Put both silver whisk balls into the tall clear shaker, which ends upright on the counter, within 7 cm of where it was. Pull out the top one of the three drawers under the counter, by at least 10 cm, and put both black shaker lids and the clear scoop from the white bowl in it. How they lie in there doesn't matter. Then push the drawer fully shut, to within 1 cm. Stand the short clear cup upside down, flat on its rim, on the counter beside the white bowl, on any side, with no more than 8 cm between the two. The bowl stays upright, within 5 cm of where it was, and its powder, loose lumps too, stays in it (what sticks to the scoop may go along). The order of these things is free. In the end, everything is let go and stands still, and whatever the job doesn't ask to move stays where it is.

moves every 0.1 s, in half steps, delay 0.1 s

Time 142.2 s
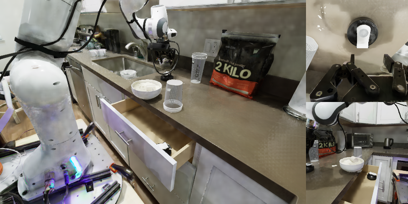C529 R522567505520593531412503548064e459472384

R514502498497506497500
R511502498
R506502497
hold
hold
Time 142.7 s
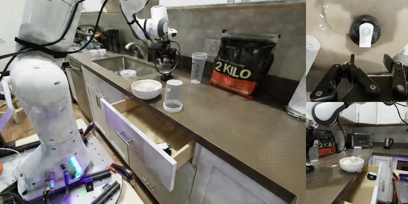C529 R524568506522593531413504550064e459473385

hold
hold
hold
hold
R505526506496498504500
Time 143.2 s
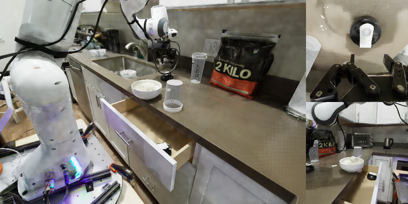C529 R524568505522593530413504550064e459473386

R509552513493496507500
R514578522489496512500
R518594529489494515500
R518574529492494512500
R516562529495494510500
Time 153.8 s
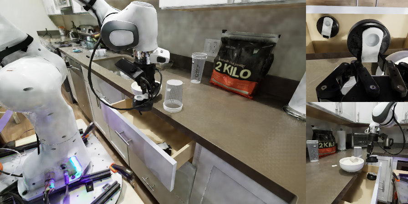C529 R494578398503598518435488575040e397456345

R506574500492504488490
R503578503495504491490
R504582504496504493490
R506592503496504493490
R503578503
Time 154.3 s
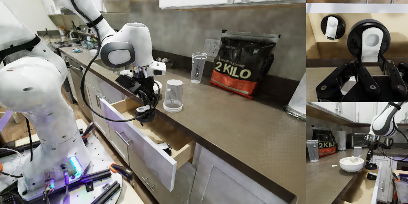C529 R495593397513598512436499576040e409454351

R500582503
R503586503
R503596503
R501582504
R500580506
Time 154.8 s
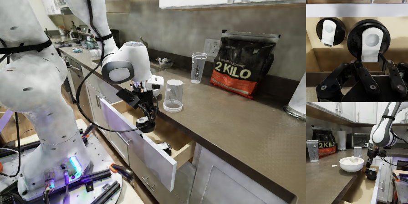C529 R495607396515598511437501577040e430454357

R505572509
R507564507
R508558503
R510546502
R508538500
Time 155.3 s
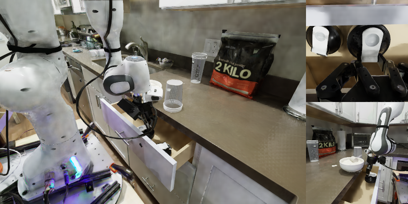C529 R494619397514598511437500578040e449458362

R508530500
R510526499
R509524498
R510524496
R510524493
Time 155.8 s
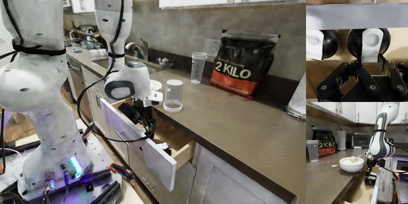C529 R494624398513598512437499578040e457462364

R510520493
R512514492
R512510492
R513504491
R512502489
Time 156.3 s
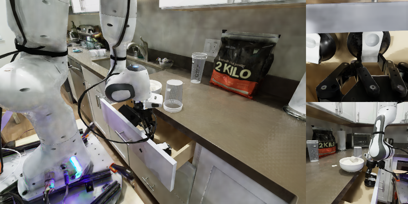C529 R494627398513598512438499578040e461465365

R512502489
R510502491
R509502492499498499517
R506502495499498499517
R503500497499500499517
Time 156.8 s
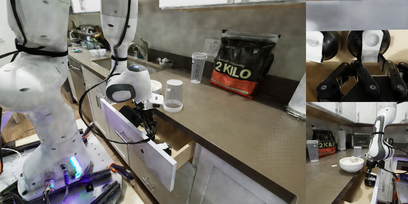C529 R495627397513598512437499577043e462465365

R499500499500500500510
hold
hold
hold
hold
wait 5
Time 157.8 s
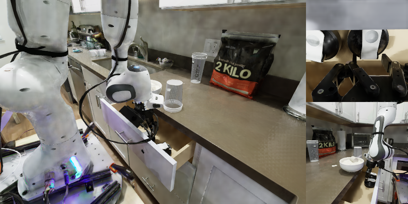C529 R496627397513598512436500577057e462465365

hold
hold
R499468499
R499438499
R496394493497498503500
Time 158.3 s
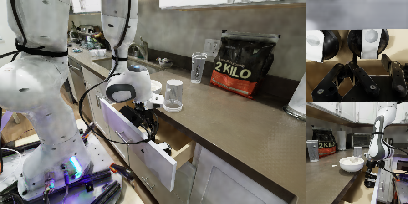C529 R496626397513598512437499577057e459464364

R495358486494494503500
R491336463490484507500
R485328441487476509500
R485370441487480506500
R482380430485474508500
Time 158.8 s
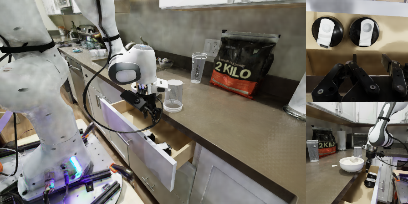C529 R496606396506599510431497572057e431454357

R477388424482468513500
R477384421481460517500
R484374426482456516500
R494372452485454513500
R497376473487452509500
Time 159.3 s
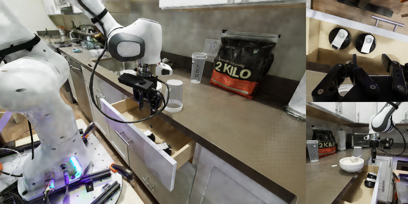C529 R492587385495600501417495556057e405454350

R504388504490450507492
R508400530493448504492
R513416553496450501489
R515430567499452499494
R514446560499460499500
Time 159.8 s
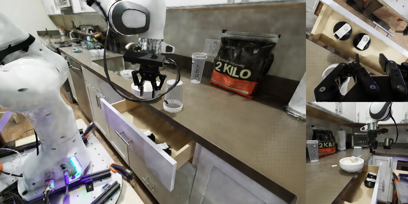C529 R494570389494600496404495528045e398456347

R515458564501464499493
R518466565501468499494
R517472563501472499500
R517476557501476499500
R515482540499482499500
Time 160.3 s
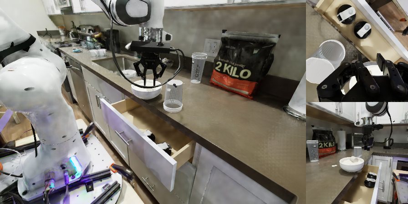C529 R496563402497600498400498508036e400455346

R515486535500486497500
R516488529500488497500
R517488528500488497500
R516488526500490497500
R516488523500490497500
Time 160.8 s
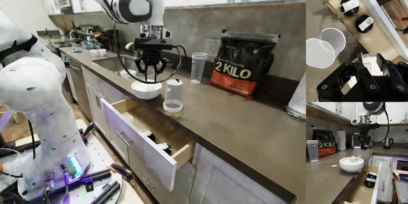C529 R497562408498600500400498500036e403454347

R514490522500492497500
R514490522500492497500
R513490520500492497500
R511490515500494497500
R511492509
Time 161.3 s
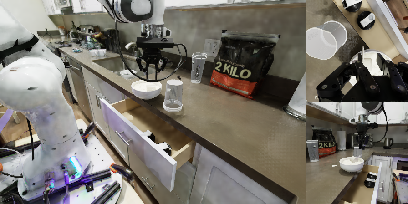C529 R498561412499600501400499496036e405454347

R510492505
R508494503
R508494503
R508494503
R508494503
R507496499
R506498497
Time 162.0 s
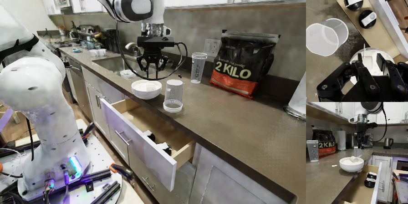C529 R498560413500600501400500494036e406454347

R503498497
hold
hold
hold
hold
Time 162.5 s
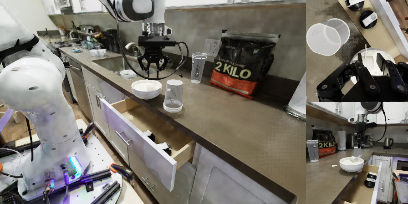C529 R499560413500600501400500494036e407454347

R499522499
R497546497
R499570496500500500494
R497588494499498499494
R495584494497498500491
R494572497499500499495
R496546498
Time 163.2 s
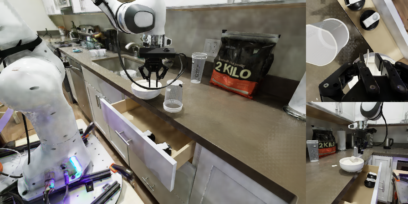C529 R499571412499600500400499493027e412453349

R496526498
R497510497
R497504497
R496504496
R494504497
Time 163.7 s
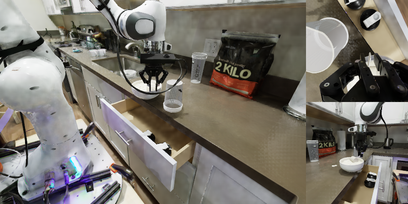C529 R499575413499600501400499493025e415453350

R496502496499502499475
R496502496499502499475
R499498493499500499479
R500498494499500499490
R502496493
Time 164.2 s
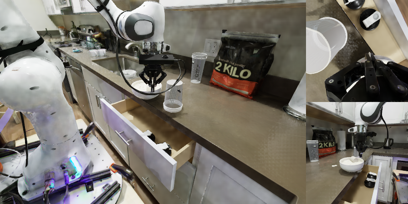C529 R499576413500600500400500493004e415453351

R502496496
R500498497
hold
hold
hold
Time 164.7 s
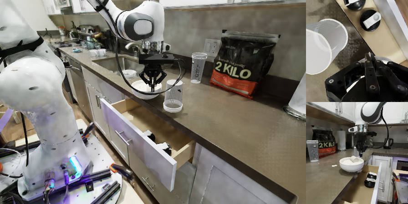C529 R499576412500600500400500494004e414453350

hold
R500466500
R500434500
R500408500
R501390501
R501416501
R499448501
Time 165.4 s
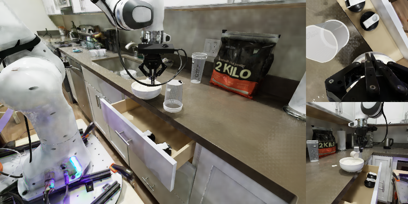C529 R499565412502600499400501494004e408453348

R497478503
R497494503503498506497
R498498504503498506497
R498498504503498506497
R497498506503498506497
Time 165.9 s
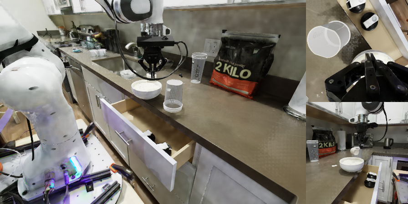C529 R499560411502600499400502495004e405454347

R497498508501498504497
R498500510
R500502508
R501502507
R501502504
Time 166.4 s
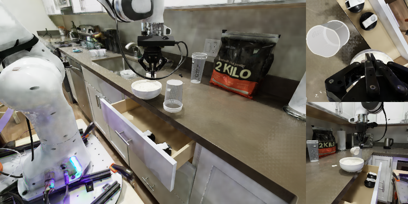C529 R499560412501600499400501494004e406454346

hold
hold
hold
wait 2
R490496468499510501497
R482494441497520503497
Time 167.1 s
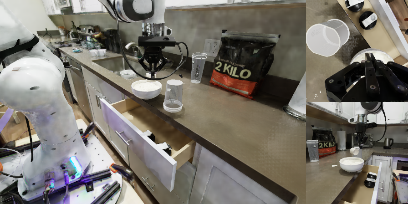C529 R499560412500600500400500494004e407454347

R482494441499520501497
R477492427496528498497
R470492414494532497497
R465492402493536498497
R463494393493540498497
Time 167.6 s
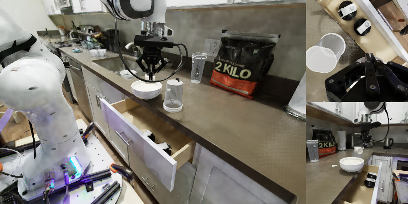C529 R496559402495600498400495506004e402455344

R464496389492544497497
R467500398493540495497
R470514401490544495497
R472526401489548497497
R480550413486552496497
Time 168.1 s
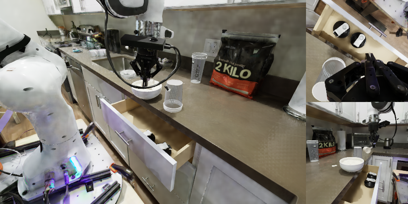C529 R491559386492600497404493528004e391458342

R488566422485554498497
R499584442482552498497
R511596458482548495497
R516584472483538496497
R518590481485536498497
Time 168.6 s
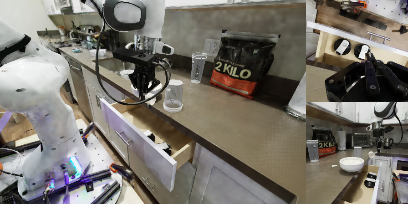C529 R488570376488599494417494555004e391458345

R521594484485538498497
R520584487486534496497
R518590487487530498497
R518596487489526497497
R518590487489524497497
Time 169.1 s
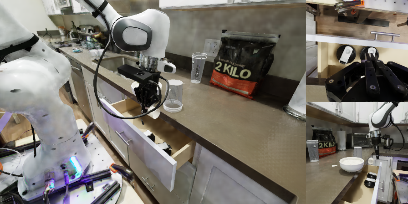C529 R490584376486599491429496570004e405454350

R513598488492516497497
R510602491495510494497
R507592493496506493497
R510594499498504491497
R515596505500504492497
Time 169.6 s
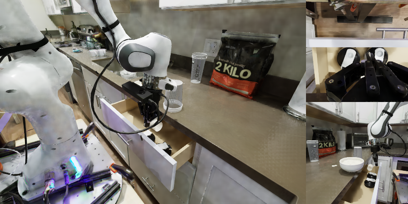C529 R493600375486599491435498576004e423453353

R514578506500502492497
R525574518505502490497
R533564527508502488497
R533550530508502488497
R528548528508502490497
